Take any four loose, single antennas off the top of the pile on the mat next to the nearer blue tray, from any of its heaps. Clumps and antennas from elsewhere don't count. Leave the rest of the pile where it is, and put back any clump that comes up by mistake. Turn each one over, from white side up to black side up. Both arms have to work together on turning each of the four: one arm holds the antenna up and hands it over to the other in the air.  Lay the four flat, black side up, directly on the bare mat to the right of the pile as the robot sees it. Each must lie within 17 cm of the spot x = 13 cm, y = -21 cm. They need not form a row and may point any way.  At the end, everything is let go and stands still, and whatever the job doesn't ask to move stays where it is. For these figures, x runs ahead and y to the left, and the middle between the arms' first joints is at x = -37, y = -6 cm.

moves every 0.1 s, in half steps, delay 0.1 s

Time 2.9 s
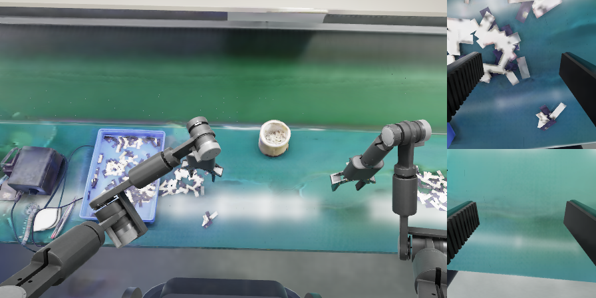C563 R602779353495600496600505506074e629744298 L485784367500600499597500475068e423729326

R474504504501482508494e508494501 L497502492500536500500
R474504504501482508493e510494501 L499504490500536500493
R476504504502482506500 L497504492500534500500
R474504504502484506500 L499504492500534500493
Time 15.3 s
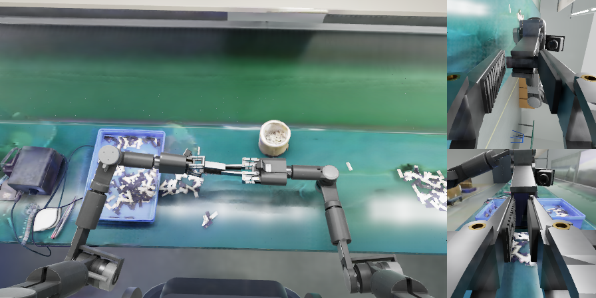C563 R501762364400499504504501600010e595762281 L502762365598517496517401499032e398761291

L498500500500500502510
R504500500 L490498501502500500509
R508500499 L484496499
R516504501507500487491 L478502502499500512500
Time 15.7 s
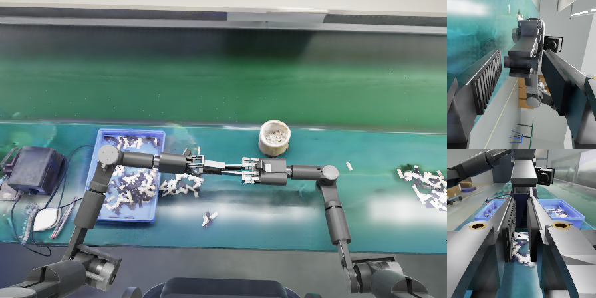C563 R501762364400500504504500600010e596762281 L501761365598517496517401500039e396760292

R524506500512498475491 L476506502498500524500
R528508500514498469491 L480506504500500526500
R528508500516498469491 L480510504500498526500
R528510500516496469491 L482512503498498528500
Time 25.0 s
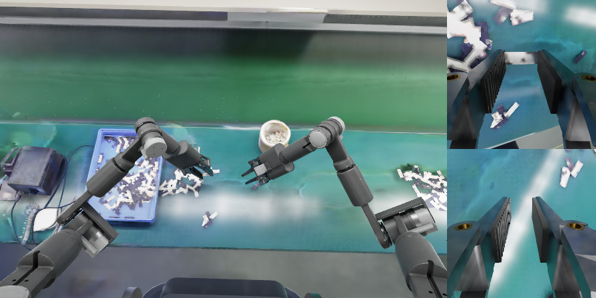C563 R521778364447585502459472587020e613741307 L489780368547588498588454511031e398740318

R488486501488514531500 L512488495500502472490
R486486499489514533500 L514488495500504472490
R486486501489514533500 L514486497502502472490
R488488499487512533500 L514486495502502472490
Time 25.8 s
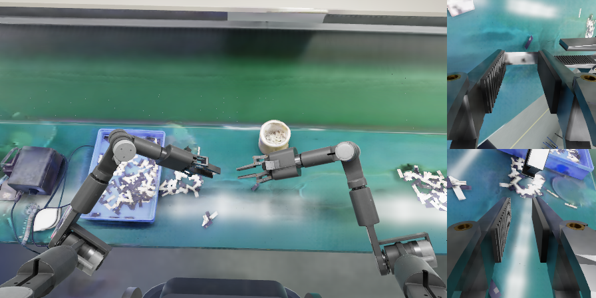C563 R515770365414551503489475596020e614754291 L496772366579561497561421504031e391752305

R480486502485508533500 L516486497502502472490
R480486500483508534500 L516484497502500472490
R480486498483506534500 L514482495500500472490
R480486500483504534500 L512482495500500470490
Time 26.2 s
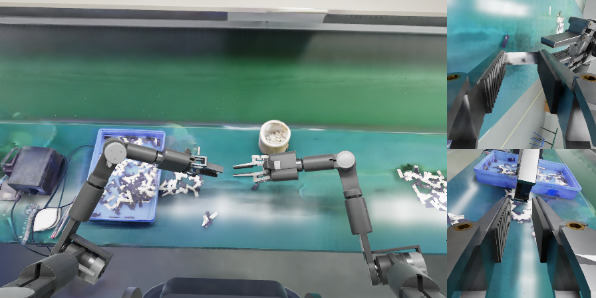C563 R511766365404529503499484599020e609759285 L499768366590543496543410502031e391756298

R478486500483504534500 L510480499502500470490
R478484500483502534500 L508480499502500472490
R478484500483502534500 L508478499502500472490
R486492501489502519500 L504488502501500484490
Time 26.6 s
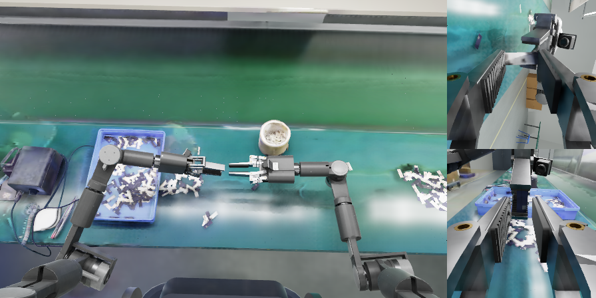C563 R507763365400505504503497600020e601761282 L501763365597522496522403499032e393760293

R494500498496500504500
hold
Re490500501
Re490500501
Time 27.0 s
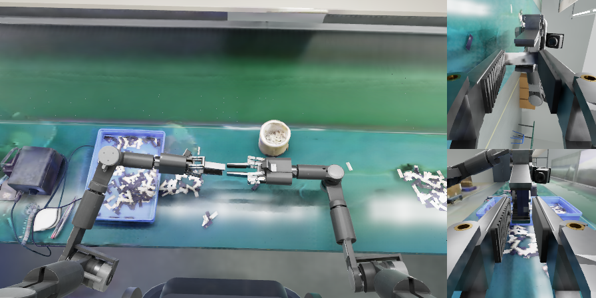C563 R506762365400500504504500600020e598762281 L502762365598518496518402499032e395760292

hold
hold
hold
R488500501 L500496500
R476500504 L500492500
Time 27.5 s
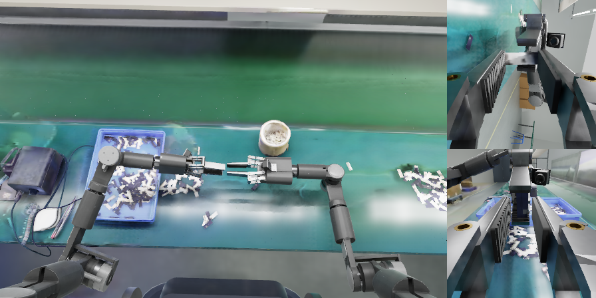C563 R505762365400500504504500600020e597762281 L502762365598518496518402500032e395760292

R474498502 L500496500
R478498500
R488500499500500502480
R494500500500500502480
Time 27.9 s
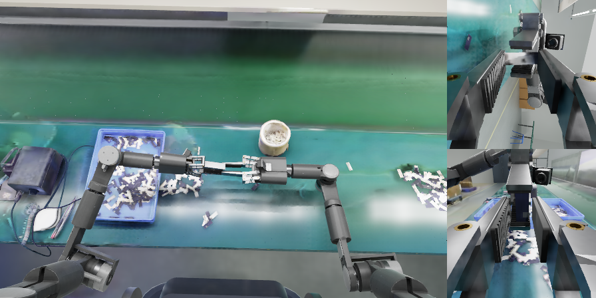C563 R501762365400500504504500600016e595762282 L502762365598518496518402500032e395760292

R498500500500500500490
R498500500500500500491
R498500498500500500491
R498500500500500500491
R500500500
hold
L500500498500500500514
L500500500500500500510
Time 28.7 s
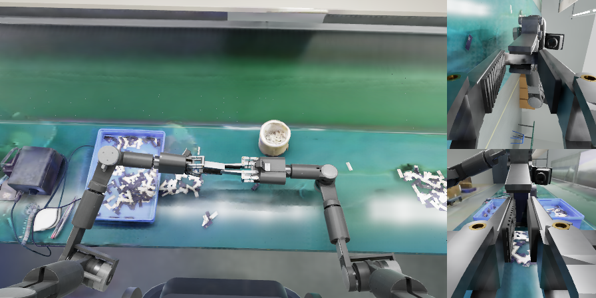C563 R501762366400499504504500600010e594762282 L502762365598518496518402499032e394760292

R504500500 L492498501500500500510
R508500499 L484496499
R516504501505500488491 L480502502497500510500
R524506502512498477491 L480508506496500520500
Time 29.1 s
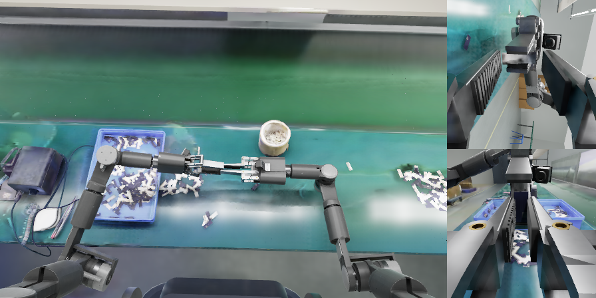C563 R501762365400500504504500600010e595761282 L500761365598519497519402501040e394760292

R528508502514498473491 L485508507498500524500
R528508504514498473491 L489512509498498524500
R529510506514498473491 L491514509498498522500
R527510506514498473491 L493514509496498522500
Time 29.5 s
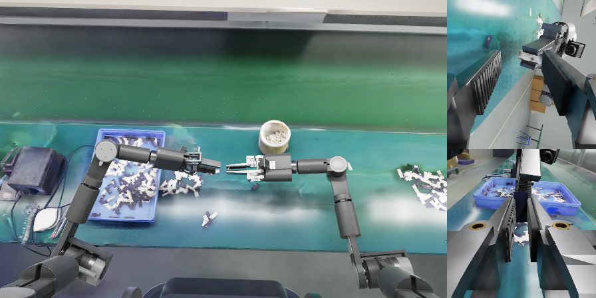C563 R506764365402519503501490600010e602760284 L497763367594535497535406505040e390757297

R527512506514496471491 L497514508496498524500
R527512506514494471491 L499514508498500524500
R527510508514494473491 L499514508498498522500
R525512508512494473491 L499516510498498522500
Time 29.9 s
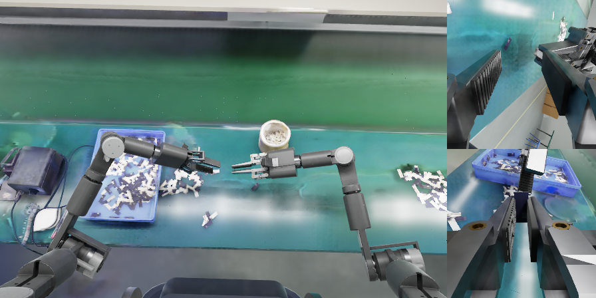C563 R511767367408538503495481598010e609757289 L496767369586550497550414509040e390753303

R525512508512494473491 L501516508498498524500
R525510508514494473491 L501514510496498524500
R525512508512492473491 L501514508498498522500
R525512508512492473491 L501514510498496522500
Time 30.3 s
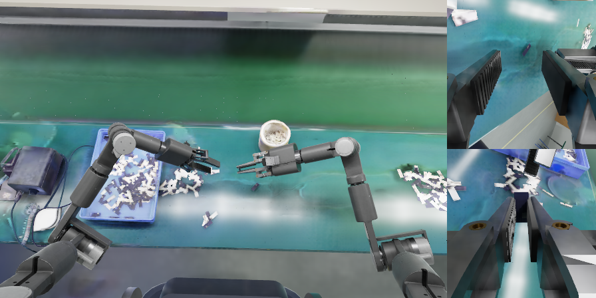C563 R516770368417555503486474596010e613752295 L495771371576565497565425513040e391748310

R523512510512492473491 L503516508498496524500
R523512508510490473491 L503514508498498524500
R523512508510490473491 L503514508498498522500
R521512508510490473491 L503514510498496522500
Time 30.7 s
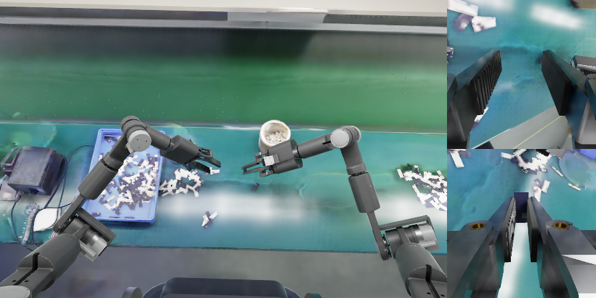C563 R520773368427569502476471593010e615747300 L495775372565576498575436516040e395743315

R521512508508488473491 L503516508498496524500
R521512508508488473491 L505514508498496524500
R519512509508488473491e484472529 L505514508500496522500
R519512509508488473491 L504514506500496522500
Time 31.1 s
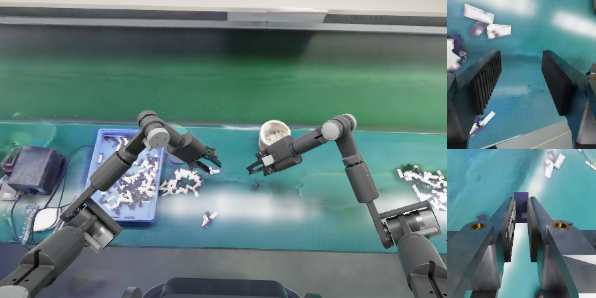C563 R526777370445583501461473588010e614739308 L495779374549587498585452521040e402737322

R517512509506488475491 L502516504498496524500
R519514509506488475491 L504516506498496524500e530458530
R519516507506486473491 L505514508500496524500e530456530
R517516507504486474491 L499514508500496524500
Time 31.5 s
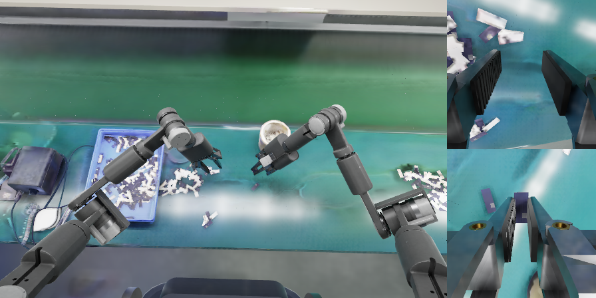C563 R530781371461592501448477583010e611734313 L495783375533594498591468526040e409730327

R506506505503492484491 L502508504501498512500
R506506505503494486491 L504508502501498512500
R512514505503490482491 L500512502499496516500
R508510503501492484491 L504508502499498514500
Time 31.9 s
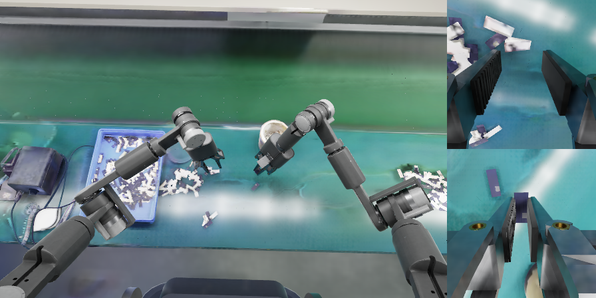C563 R532784372475597501440484578010e607729317 L494786377522598499594479528040e415725329

R506508504501492486491 L504508502499498514500
R506510504501492486491 L502510502501496514500
R506512504501492484491 L502508502501498512500
R504508502501494488491 L502508500499500510500
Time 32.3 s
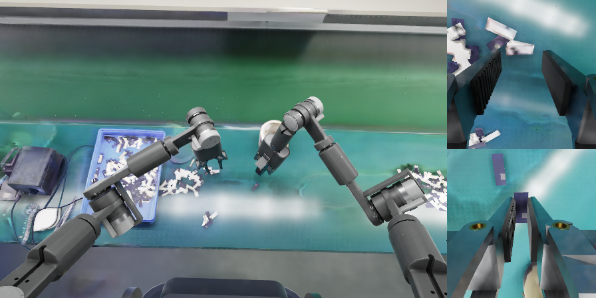C563 R534786373486599500434490574010e603726320 L495788377512599499595489531040e421721330

R502506502499494490491 L502506502501498510500
R502510502499494490491 L502506500501498510500
R500508502501496490491 L502506498501498508500
R502508500501496490491 L502506500501498508500
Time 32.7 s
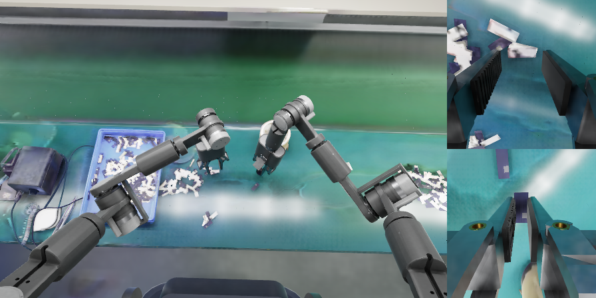C563 R535788373494600500430496571010e599723321 L495789377505600500595496532040e426719331

R502508500499494492491 L500506500501498508500
R500504500500496494491 L500504500
R500504500 L502504500
R500506500 L500506500
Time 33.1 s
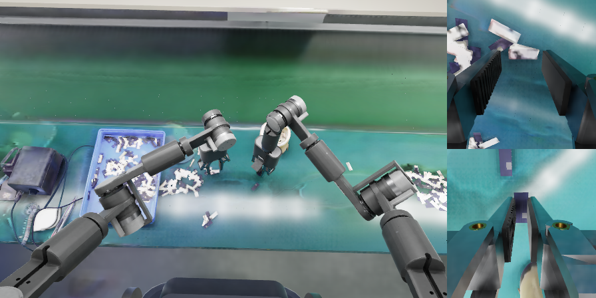C563 R535790373499600500428499569010e596722322 L494790377501600500594500533040e429717330

R500506500 L500506498
R500504502 L500506500
R500506500 L500506500
R500506500 L500506500
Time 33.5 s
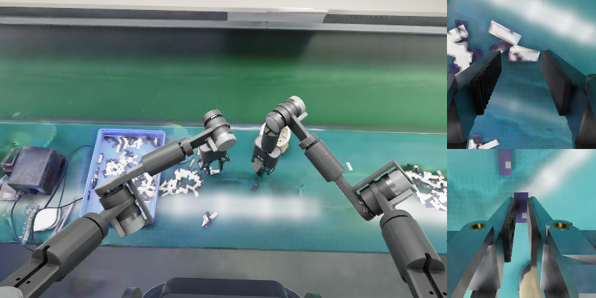C563 R536790374499600500428500569010e596722322 L494791378500600500594500534040e429717330

R502504500 L500506498
R502504500 L500504498
R502504502 L500504500
R500504500 L500504500
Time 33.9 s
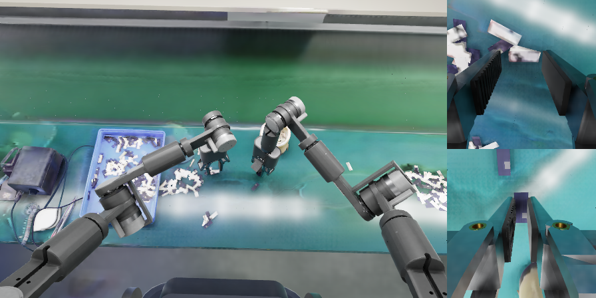C563 R535791374499600500428499569010e596722322 L494792378500600500594500533040e429718330

R500506500 L500504500
R500506500 L500506500
R502504500 L500506498
R502504500 L500506498
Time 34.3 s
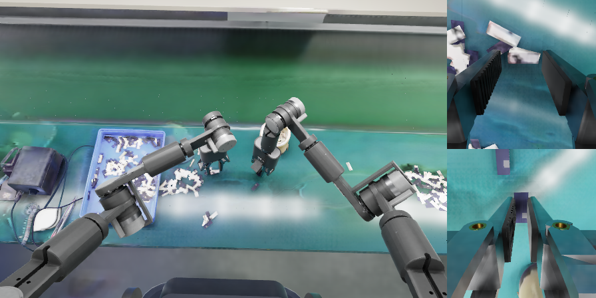C563 R535792374499600500428500569010e596722322 L494793378500600500594500534040e430718330

L500504498e510504495
Le508504495
hold
hold
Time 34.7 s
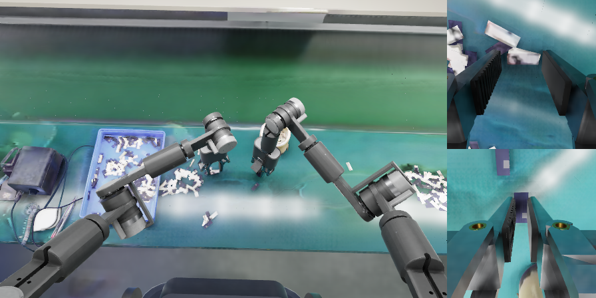C563 R535792374499600500428499569010e596723322 L494794378500600501594500533040e430719329

hold
R500506500 L502506500
R500510500 L504512498
R500512500 L502512496
R500510500 L500510498
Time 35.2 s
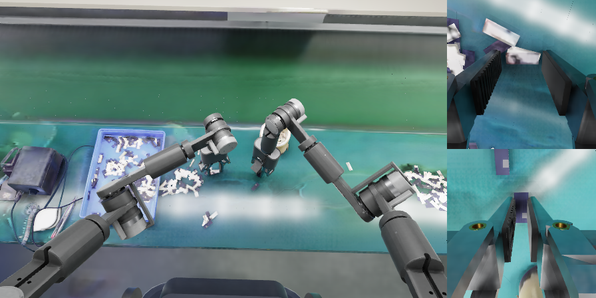C563 R536793374499600500428499569010e596723321 L495795377500600500594500533040e430719329

R500506498 L500508500498500502496
R500506498 L500506500
R500504500500500500514 L502502500500500500461
R500502500500500500505 L502502500500500500462
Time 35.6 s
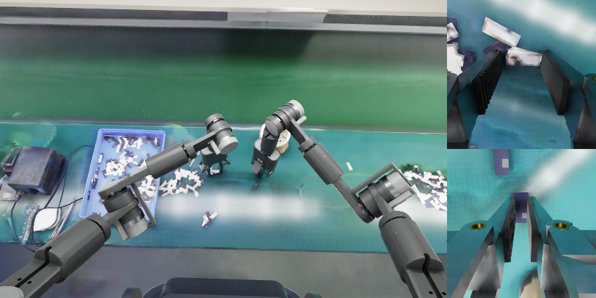C563 R536795374499600500428500569010e596724321 L495796377499600500594501533035e431719329

R500500500500500500511 L500502496500500500470
R500500500500500500506 L498498496500500500469
R500498500500500500505 L500500498500500500469
L500500500
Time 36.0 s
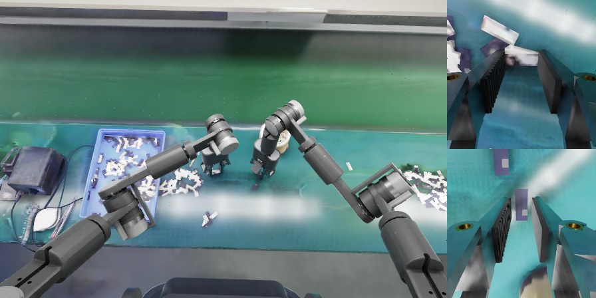C563 R536795374499600500428500569020e596724321 L496795377500600500594500533032e431719329

R500492500 L500494500
R500486500 L498488500
R500480502 L500480500
R500476502 L502474500
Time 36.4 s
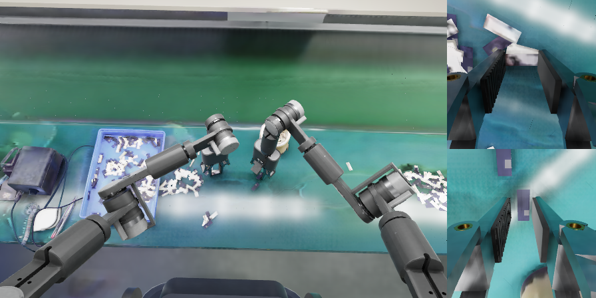C563 R536794373500600500428500569020e596723321 L495794376499600500594501533032e431719329

R500472502 L502474502
R498472500 L500474502
R498482500 L500482500
R498494502 L500494502
